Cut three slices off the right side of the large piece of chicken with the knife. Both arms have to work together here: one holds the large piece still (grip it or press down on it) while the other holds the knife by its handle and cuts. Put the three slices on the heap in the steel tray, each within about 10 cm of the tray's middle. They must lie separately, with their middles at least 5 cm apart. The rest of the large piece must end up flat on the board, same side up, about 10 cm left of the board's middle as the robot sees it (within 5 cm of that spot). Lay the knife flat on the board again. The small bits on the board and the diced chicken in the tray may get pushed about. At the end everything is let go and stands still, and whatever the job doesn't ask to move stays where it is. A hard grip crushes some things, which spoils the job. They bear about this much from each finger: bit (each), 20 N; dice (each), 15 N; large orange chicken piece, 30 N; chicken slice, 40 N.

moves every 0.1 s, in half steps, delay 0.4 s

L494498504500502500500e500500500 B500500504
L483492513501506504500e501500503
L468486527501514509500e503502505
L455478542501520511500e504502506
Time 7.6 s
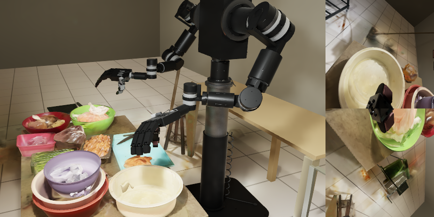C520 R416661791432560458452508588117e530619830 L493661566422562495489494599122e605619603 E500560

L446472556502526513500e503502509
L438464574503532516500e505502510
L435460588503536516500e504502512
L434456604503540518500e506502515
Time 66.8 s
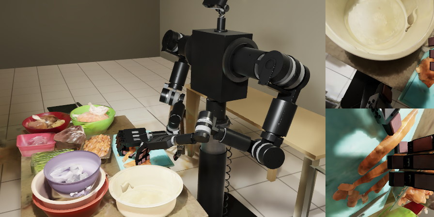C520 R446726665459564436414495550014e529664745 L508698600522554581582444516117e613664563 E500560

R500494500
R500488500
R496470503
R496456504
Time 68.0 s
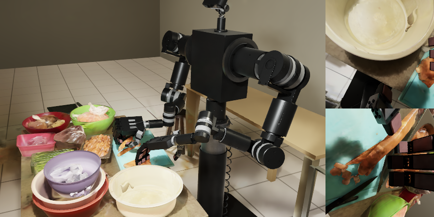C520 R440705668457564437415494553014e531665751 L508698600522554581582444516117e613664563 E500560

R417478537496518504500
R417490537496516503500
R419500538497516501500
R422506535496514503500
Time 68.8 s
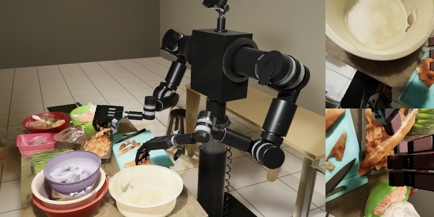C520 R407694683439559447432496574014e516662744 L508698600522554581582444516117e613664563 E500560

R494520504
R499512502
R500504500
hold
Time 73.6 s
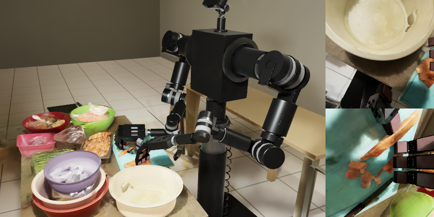C520 R443725683447565446425494566031e532664748 L508698600522554581582444516117e613664563 E500560

hold
hold
hold
hold
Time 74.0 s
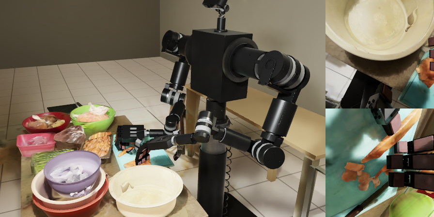C520 R441726682447565445425494566014e531664747 L508698600522554581582444516117e613664563 E500560

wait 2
R500494500
R500488500
R498472499
R496458500
R490442497
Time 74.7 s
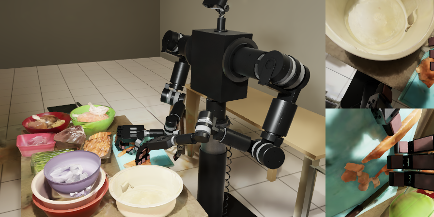C520 R441725682447565445425494566014e531664747 L508698600522554581582444516117e613664563 E500560

R483430494
R468426489501502498500
R454428484504502497500
R441436475506500496500
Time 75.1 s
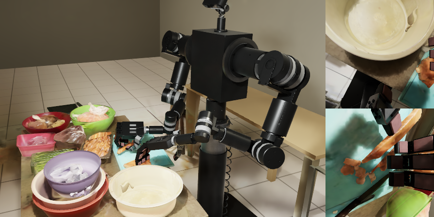C520 R441718681447565446425494566014e532664749 L508698600522554581582444516117e613664563 E500560

R432446471510500494500
R424452469510500494500
R420458467509500495500
R418472466509502495500e425476449
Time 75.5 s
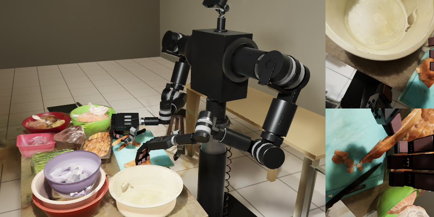C520 R433703679448568448425493566014e531664748 L508698600522554581582444516117e613664563 E500560

R418480466509502495500e417470450
R418488468509500495500
R418498466509500495500
R429508472508500497500
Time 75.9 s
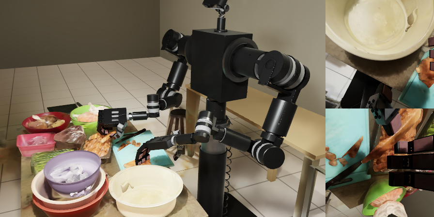C520 R415694672452575455425491566014e518659736 L508698600522554581582444516117e613664563 E500560

R439512474505500498500
R459524484
R474532489
R487534496
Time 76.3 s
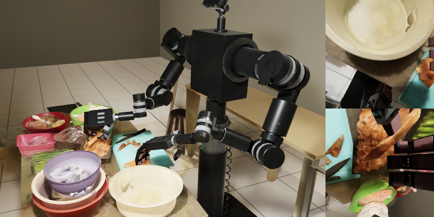C520 R400694666454579460425489565014e505653727 L508698600522554581582444516117e613664563 E500560

R492526498
R496518498
R498510499
R500504500
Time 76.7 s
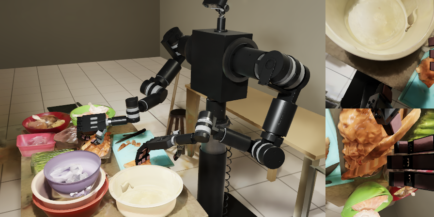C520 R393700662455580461425489565014e497646720 L508698600522554581582444516117e613664563 E500560

hold
hold
hold
hold
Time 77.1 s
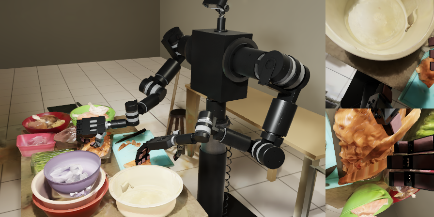C520 R392703662455580461425489565014e495644718 L508698600522554581582444516117e613664563 E500560

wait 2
R503500499502500501511
R504498497502500501511
R504494496500500500512
R504490496500500500509
R506478496
R505466498
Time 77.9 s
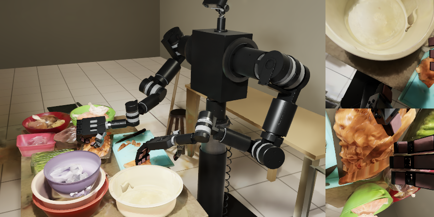C520 R392703662454580462425488565026e496644718 L508698600522554581582444516117e613664563 E500560

R508454502
R511446505
R528456520496498500500e518536549
R545468536492498503500e532550567
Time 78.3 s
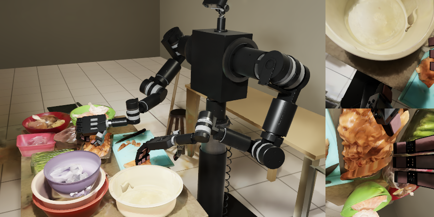C520 R393699661454580462425487564033e497645719 L508698600522554581582444516117e613664563 E500560

R564488556491496504500
R580502569491496504500
R586512574491496504500
R588514575491496504500
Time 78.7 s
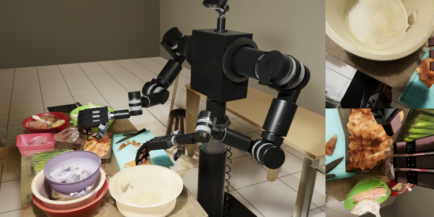C520 R397688664454579460424488564033e501651726 L508698600521554581582444516117e614664563 E500560

R584524573493496505500
R578534568493494505500
R572550562493494505515
R566562560493496505515
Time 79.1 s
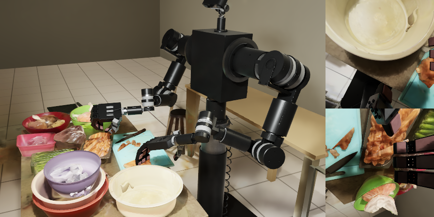C520 R414688677452574453422490562033e515662745 L508698600521554581582444516117e614664563 E500560

R561568553496496504515
R556568548496496504510
R542562537498498504506
R529554528499498502500
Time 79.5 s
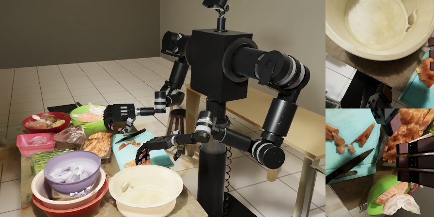C520 R430696691451568446421491560047e529666765 L508698600522554581582444516117e614664563 E500560

R513536513
R504524506
R500512500
R500504500
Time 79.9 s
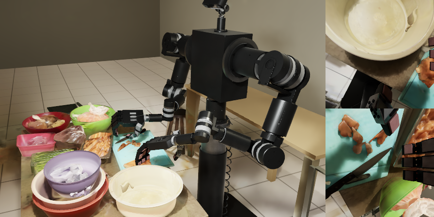C520 R440708700450564442420491559061e534666776 L508698600522554581582444516117e613664563 E500560

hold
hold
R501508498
R501516498500502500500
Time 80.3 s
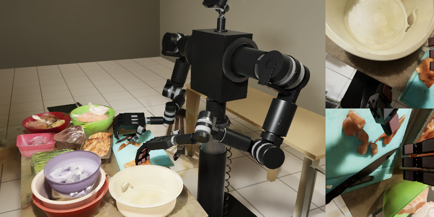C520 R441713701450564442420491559061e534666777 L508698600522554581582444516117e613664563 E500560

R503528499500504500500
R504536497500504500500
R502536496
R501532498502502501500
R497524496
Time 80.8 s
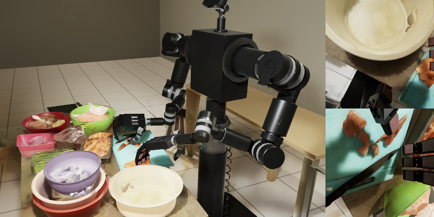C520 R441715701450564442420491560061e534666776 L508698600522554581582444516117e613664563 E500560

R496516496
R490508493500500500489
R487506491500500500489
R485506490500500500492
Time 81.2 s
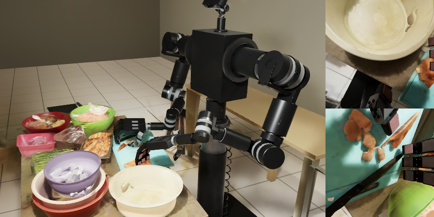C520 R441723701448564443421491561061e533666772 L507698600522554581582444516117e613664563 E500560

R486506488500500500490
R487504489500500500488
R490502493500500500485
R495502497500500500496
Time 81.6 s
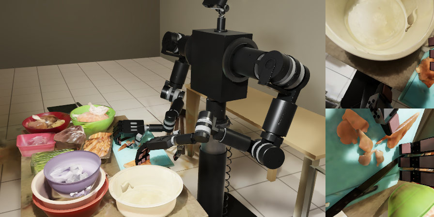C520 R439724700448564444422491561045e531666769 L507698600522554581582444516117e613664563 E500560

R498502499500500500494
hold
hold
hold
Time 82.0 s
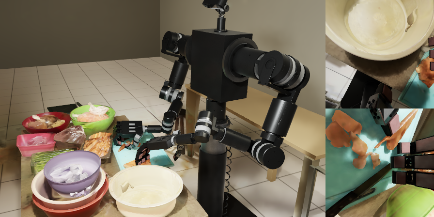C520 R437725698448564444422491562020e529667767 L507698600522554581582444516117e613664563 E500560

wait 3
R500492500
R500486500
R499468497
R496452496
R489436490500498500500
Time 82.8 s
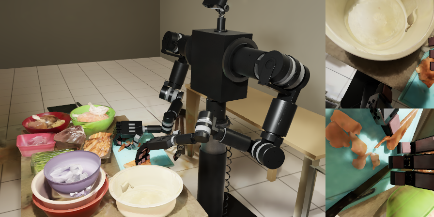C520 R437725698448564444422491561020e529667767 L507698600522554581582444516117e613664563 E500560

R486422484502496501500
R475420470506484501500
R465424458511474501500
R451432451515466501500
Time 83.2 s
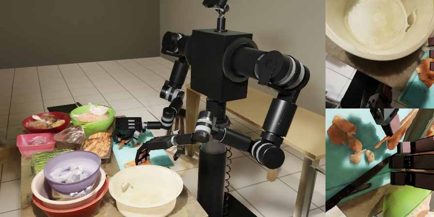C520 R436717697448565444421490561020e530666769 L507698600522554581582444516117e613664563 E500560

R444442441520460501500
R439456439519462503500
R436470435517464502500
R438488436515468501500
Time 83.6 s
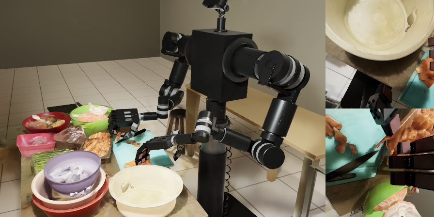C520 R430701689457569442413486547020e526666773 L507698600522554581582444515117e613664563 E500560

R440500437513472502500
R452516452511478501500
R464524464508486502500
R478530480504494502500
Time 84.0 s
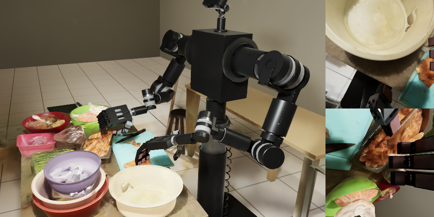C520 R418693675474578443404481518020e508663775 L507698600522554581582444515117e613664563 E500560

R491530491
R497524496
R501514498e502500496
R500506500e496498503
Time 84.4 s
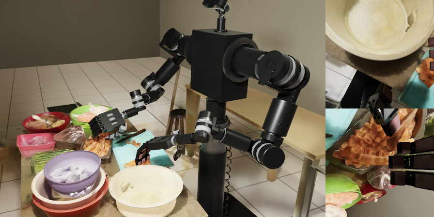C520 R409697665481581445402479503020e493659773 L508698600522554581582444516117e613664563 E500560

hold
hold
hold
R502500501
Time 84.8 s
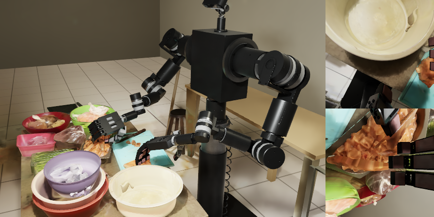C520 R409701664481581445402479502020e494660770 L508698600522554581582444516117e614664563 E500560

hold
R502498501500498500510
R504498502500498500510
R506494501500500500510
R507488499500500500507
R508474502
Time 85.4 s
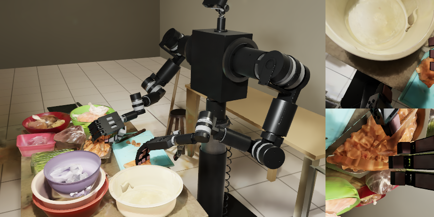C520 R409701664481581445402479502024e494660770 L508698600522554581582444516117e614664563 E500560

R509460504500502500500
R526462515496506496500
R541466525492510494500
R565484544487518491509
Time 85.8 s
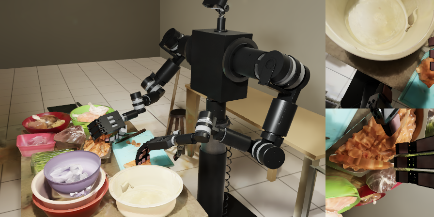C520 R410699664482582445402479502036e493659772 L508698600522554581582444516117e614664563 E500560

R586500556482522487509
R598512562483524485507 L493502501
R601512566482526487505 L486504502
R603514567480526486507 L471508504497500496500
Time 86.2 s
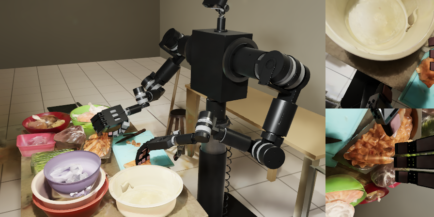C520 R416691669480580443402482509039e496660776 L508698600521554581582444516117e613664563 E500560

R603514567481526484506e613500529 L457512505496500494500
R601514566481526484507e606492530 L452516507497500496500
R601514566481526484506 L454522506497500496500
R596522563487522487506 L469524505
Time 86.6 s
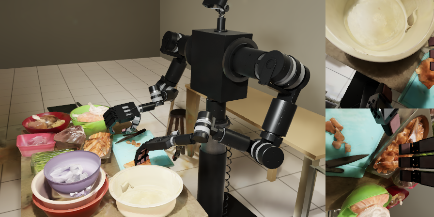C520 R436693682477573436404495529052e521664782 L506698600522555581581444516117e611664563 E500560

R590528558487518489505 L480524504496500498500
R580540551492512494500 L493520501
R571550546497506496500 L497514501
R564560543 L500508500
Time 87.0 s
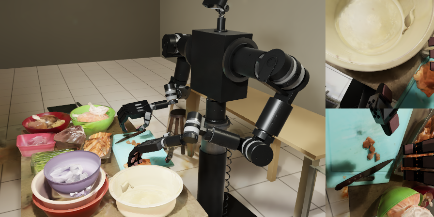C520 R457695696471566431412511547063e543662788 L496702601523555580579441517117e602662565 E500560

R558564540
R551560536
R545556531
R531546522
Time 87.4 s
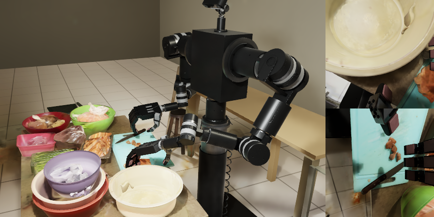C520 R473704707468563429417517553066e556657796 L494706602524556579579441518117e600661565 E500560

R522538515
R511528505
R504520502
R500514500
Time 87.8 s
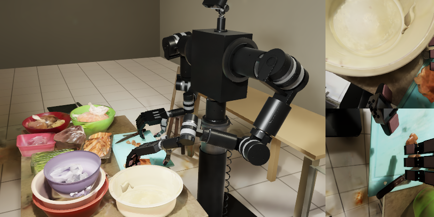C520 R484717714468563429417517553066e559655801 L494706602524556579579441518117e600661565 E500560

R500508500
R501504498
hold
hold
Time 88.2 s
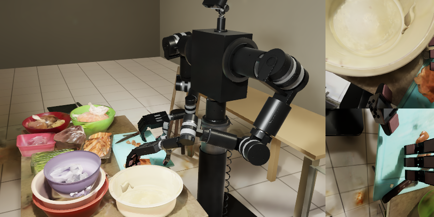C520 R485722716468564430417517553066e558655801 L494706602524556579579441518117e600661565 E500560

hold
R500502500
R500504500
R502506501
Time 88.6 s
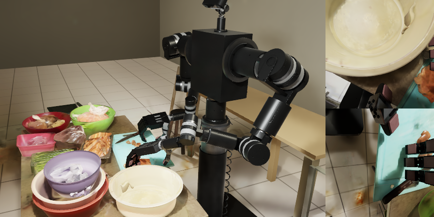C520 R485723715468564430417517553066e558656800 L494706602524556579579441518117e600661565 E500560

R502506501
hold
hold
hold
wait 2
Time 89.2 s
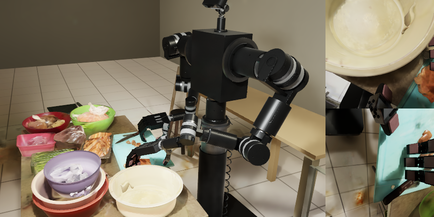C520 R485724716468564430417517553066e558656800 L494706602524556579579441518117e600662565 E500560

hold
L502506501501500503500
L502512501500502504500
L506526501499502506500
L508534502499500511500
L509538504499500511500
L508536506498502508500
L507526512
